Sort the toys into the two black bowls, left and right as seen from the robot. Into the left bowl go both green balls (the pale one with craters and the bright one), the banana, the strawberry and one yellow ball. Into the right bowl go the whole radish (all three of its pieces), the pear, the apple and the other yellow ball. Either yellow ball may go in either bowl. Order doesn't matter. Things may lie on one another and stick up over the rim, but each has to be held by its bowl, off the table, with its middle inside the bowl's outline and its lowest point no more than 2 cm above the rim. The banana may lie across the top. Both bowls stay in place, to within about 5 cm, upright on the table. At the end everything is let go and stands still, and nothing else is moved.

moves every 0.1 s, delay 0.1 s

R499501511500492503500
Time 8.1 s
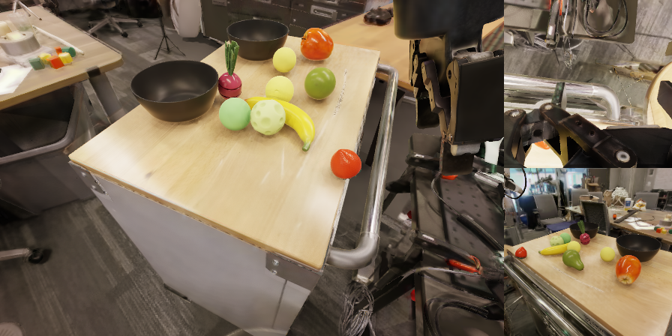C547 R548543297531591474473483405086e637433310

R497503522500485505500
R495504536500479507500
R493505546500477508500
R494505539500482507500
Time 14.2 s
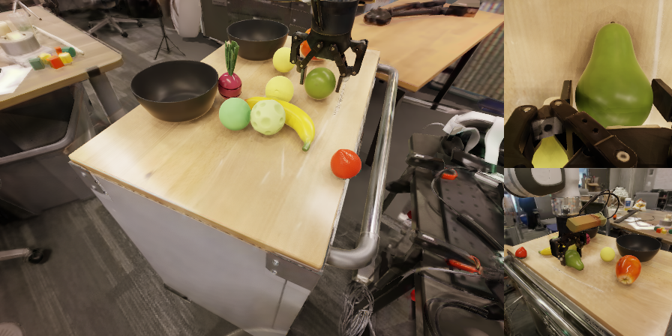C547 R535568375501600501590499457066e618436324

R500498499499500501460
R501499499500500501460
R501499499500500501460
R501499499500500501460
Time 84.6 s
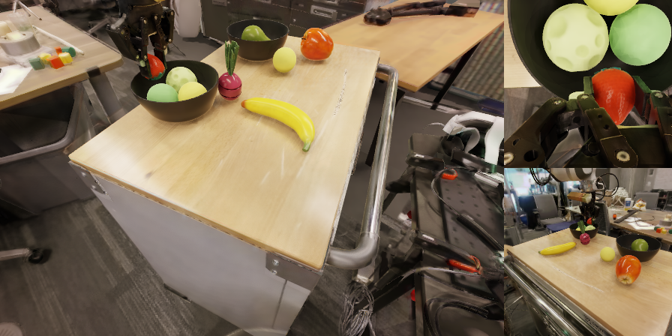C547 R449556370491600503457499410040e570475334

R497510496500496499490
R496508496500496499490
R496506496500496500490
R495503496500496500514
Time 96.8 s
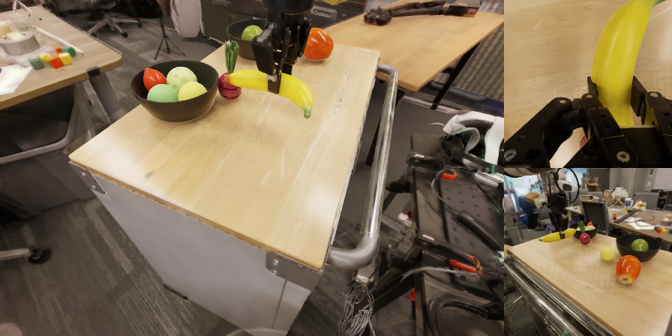C547 R511554353500600500440500420033e614437321

hold
hold
R500490500500495500490
R499479500500489500490
R490463503500484499490
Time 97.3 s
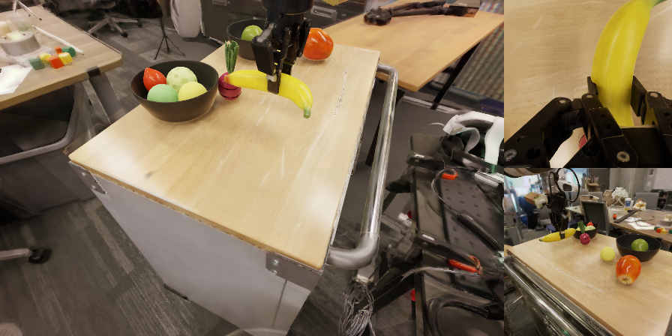C547 R511554353499600500442500419033e614437320

R481449505500482499490
R469453508500483498490
R461463511500485498490
R456475513500486497490
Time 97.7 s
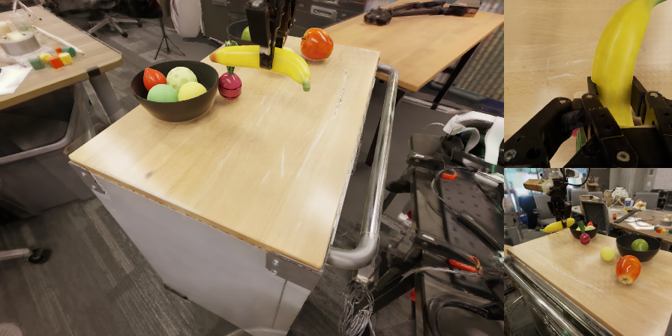C547 R504540354497600501458499409033e614437320

R463489511499490496490
R459498512499490495490
R456502513499489495490
R450501515499488496490
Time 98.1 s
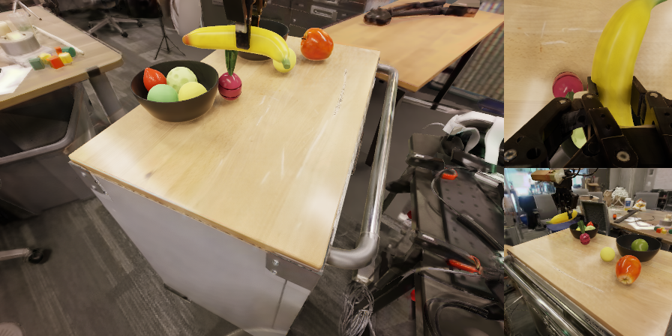C547 R495537357497600500466499406033e608439322

R459501513499491496490
R457504514499491496490
R455506514500490496490
R450507515500488497490
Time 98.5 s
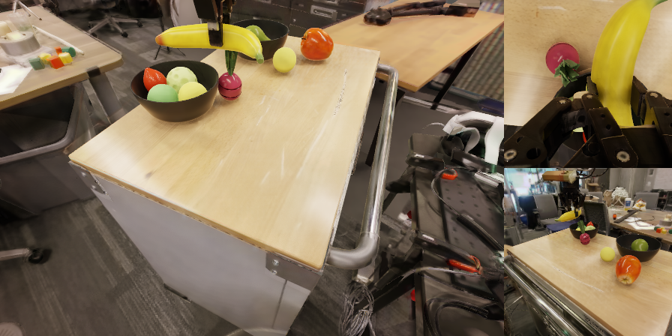C547 R484537360497600500476499403033e598444325

R459506512500491497490
R459512513500490496490
R460517513500489496490
R459519514500488496490
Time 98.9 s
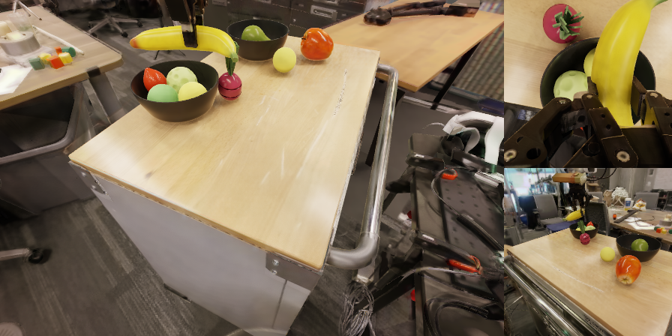C547 R472538362497600499486499401033e588452328

R469516512501491496490
R476520510501491497490
R483521508501491497490
R487520507501491497490
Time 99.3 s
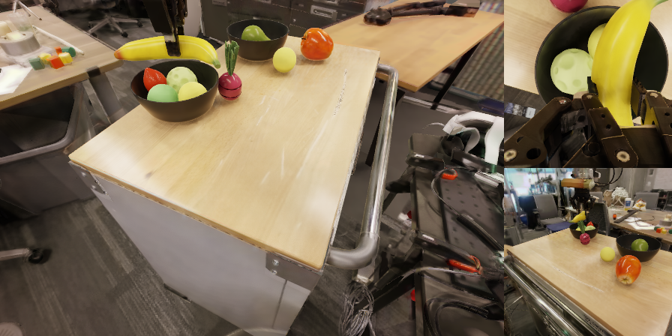C547 R464544364497600498496498400033e580460331

R489519506502491497490
R491514505502493497490
R493513505502496497490
R495512505502498497490
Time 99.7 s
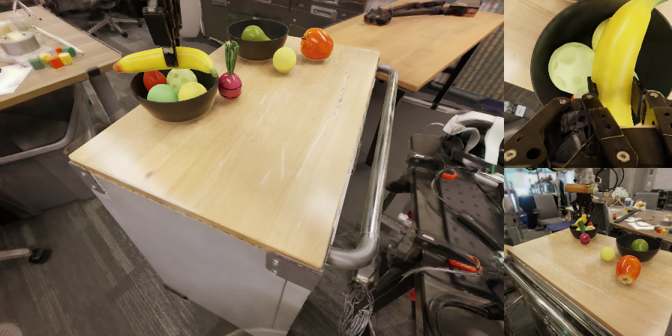C547 R462549365498600497504497400033e577464333

R497512505503498497490
R498513504503499497490
R498513504503499498490
R497511504503499498490
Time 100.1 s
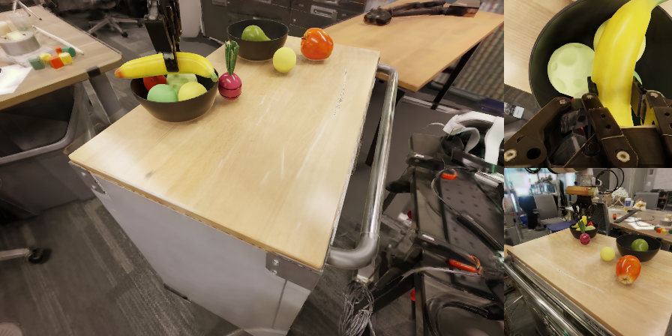C547 R462551365499600497504497400033e576465333

R497510504503499498490
R497508504503499499516
R496506504503499499516
R497505504503499499516
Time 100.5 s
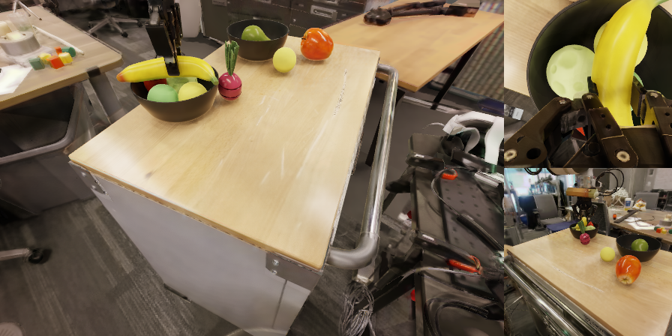C547 R462552365499600497504497400036e576465333

R497505504503499499510
R497505504503499499500
R497505504
R497504503
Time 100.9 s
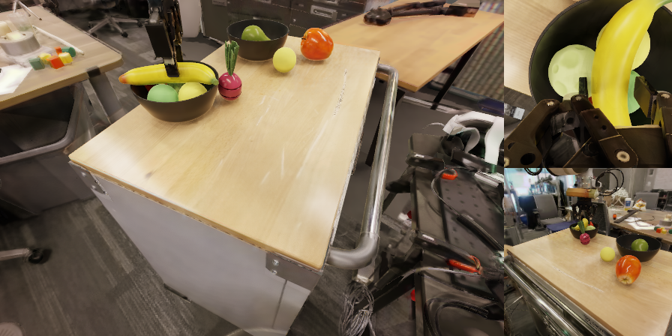C547 R462553365500600499505499400048e575466333

R497502502
R497500501
R498499500
hold
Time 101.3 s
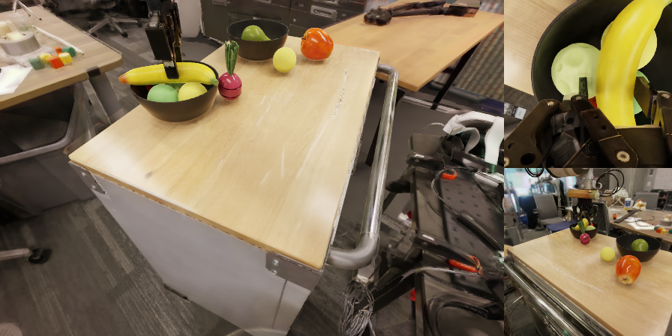C547 R461554366500600500505500400048e574467333

R501499499
R502499498
R502500498
R502500498
R502500499
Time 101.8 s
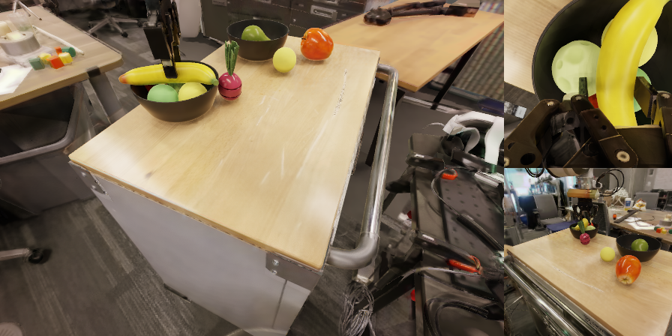C547 R460554366499600500505500400048e574467333

R502500499
R503500500
R503500500
R503500500
R503500500
R503500500
R502499500
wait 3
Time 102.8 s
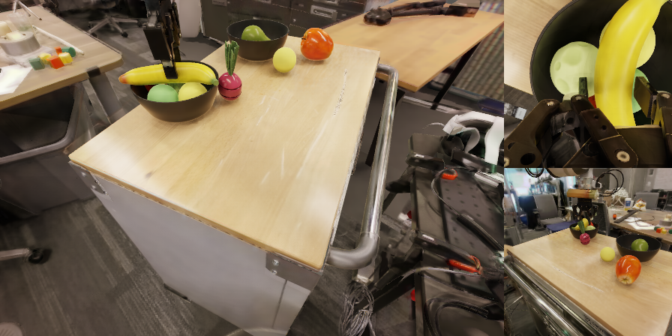C547 R461554366500600500505500400048e575467333

R502489500
R504480500500502500500
R517468503500509500494
R530460505500515500494
R542464506500518500495
R549472503499518500500
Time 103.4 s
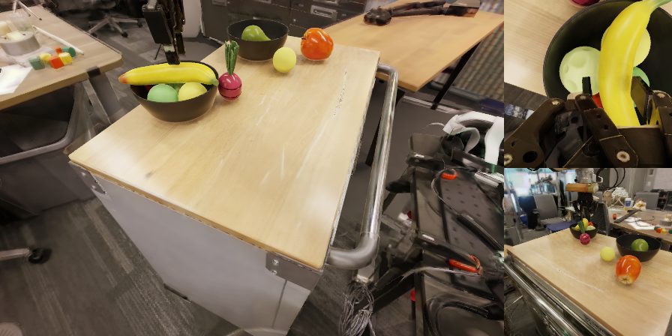C547 R464546368500600501496501400042e577463332

R550481500498516500500
R537490496498511501500
R531495496498511502500
R524498496498511503500
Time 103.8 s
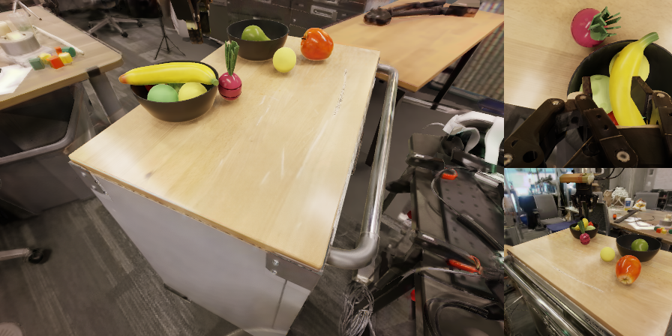C547 R476539370503600502481503402042e586454330

R521499497498511503500
R518498497498510504500
R515497497498508504500
R512499497498507504500
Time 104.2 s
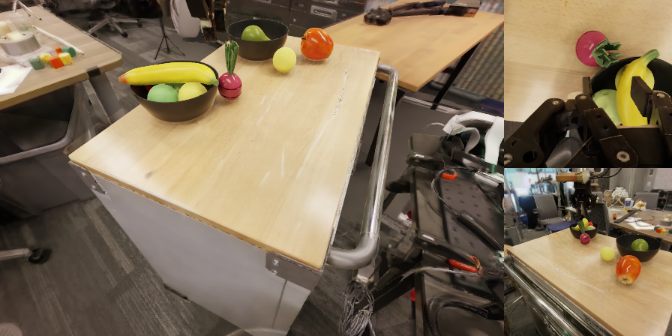C547 R483539371504600502470503405042e591450329

R510500497498506504500
R509502497498506504500
R508503497498505504500
R506502497498504505500
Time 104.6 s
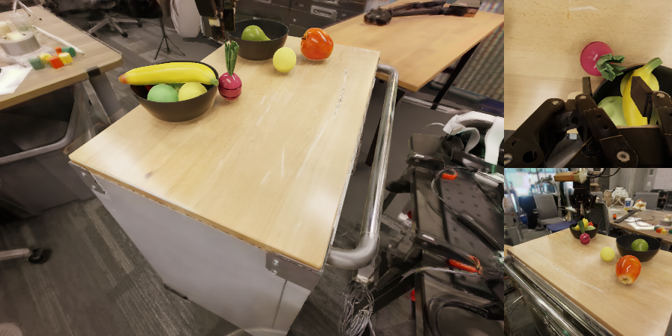C547 R486539372504600502465503406042e593448329

R503501496498503505500
R501500496498502504500
R499499496498502504500
R498499496498501504500
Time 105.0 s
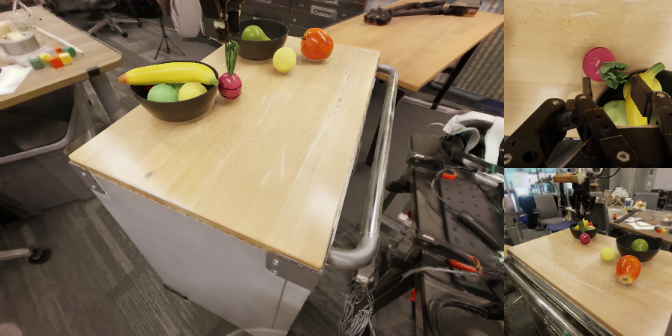C547 R488540372504600502464503407042e595447328

R498499496498501504500
R499499497499500503500
hold
hold
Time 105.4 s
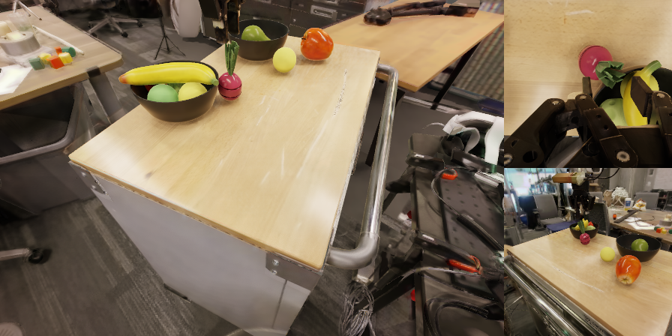C547 R487539371501600501462501407042e596446328

hold
hold
hold
hold
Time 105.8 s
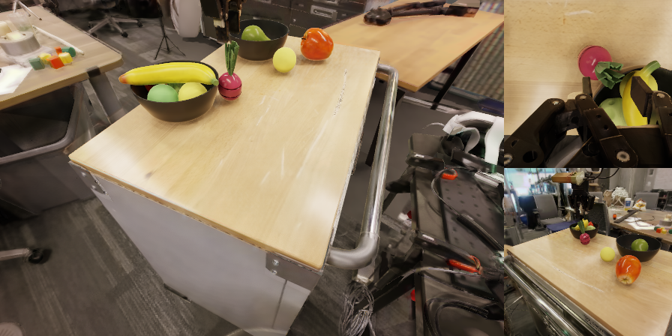C547 R488539371501600501462501407042e597446328

hold
hold
hold
hold
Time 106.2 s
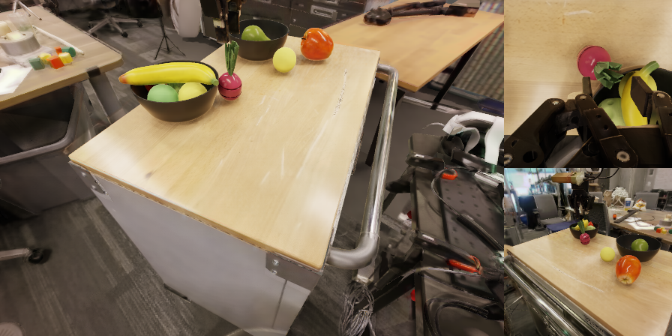C547 R488539370501600500463501407042e596446328

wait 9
R499509501
R498518501
R498531501
R499542501
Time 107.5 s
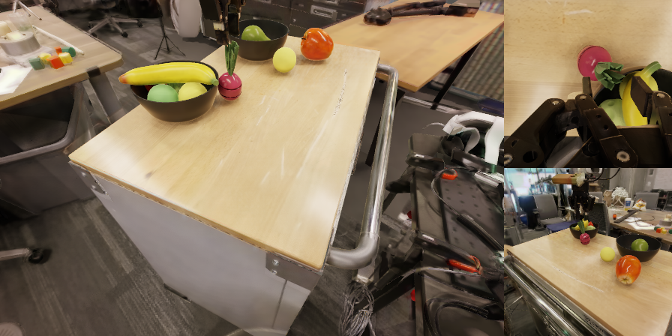C547 R487541371501600500463501407042e596446328

R500541500
R501537500
R501523500
R501512500
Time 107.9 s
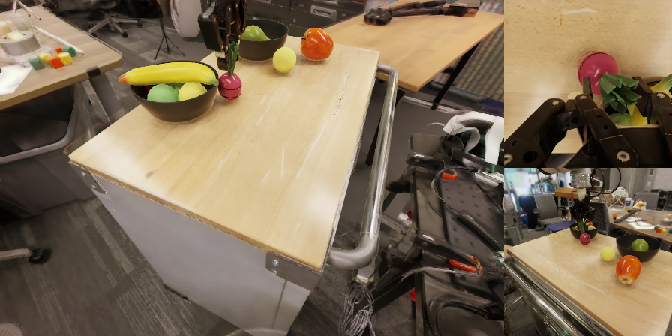C547 R487554371501600500463501407042e592449329

R502504499500500501460
R502500499500500501460
R502500499499500501460
R503500499499500501469
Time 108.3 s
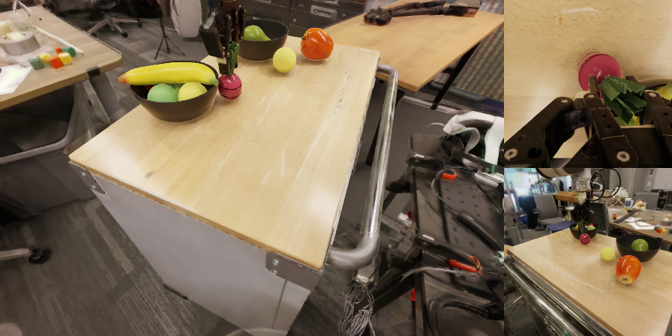C547 R487555371501600501463501407022e592449330

R503500498499500501477
R503500498500500501478
R503500497500500500478
R502500497
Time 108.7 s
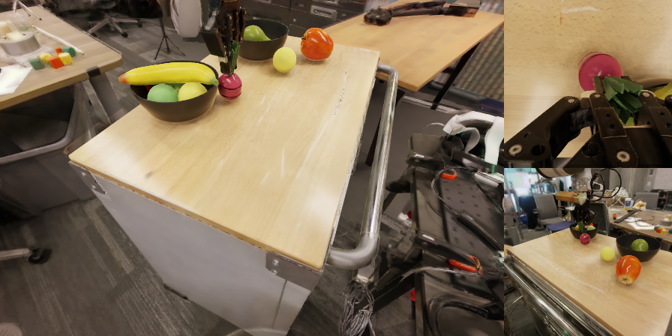C547 R487555371500600500463500407022e592449330

R502500498
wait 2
R503493501
R505485502
R508473503
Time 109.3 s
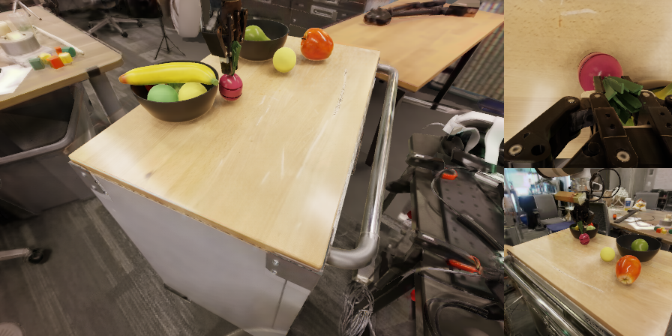C547 R487555371500600500463500407022e593448329

R511462504
R512456504
R511454504
R508466503
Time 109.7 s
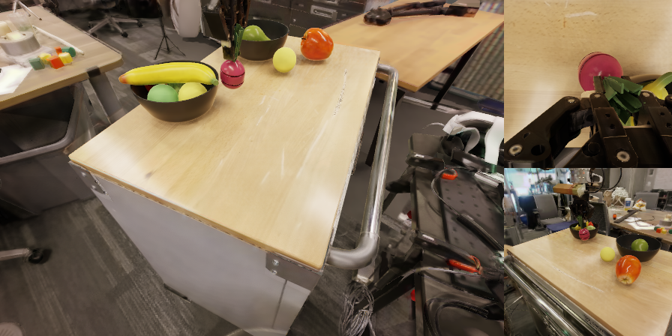C547 R489546371499600500463500407022e596446329

R504479503
R501489504
R500496504
R500497504
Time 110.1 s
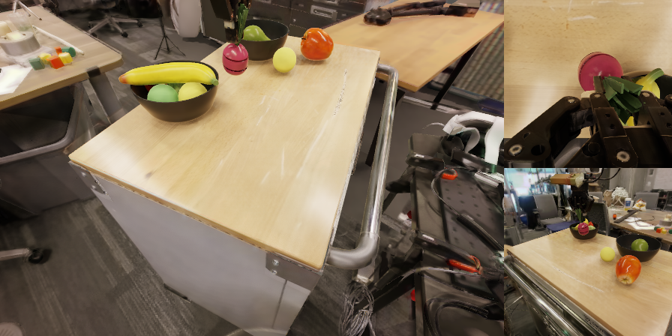C547 R490540371499600500463500407022e599444327

R500497504
R499496505
R497496505
R496498504
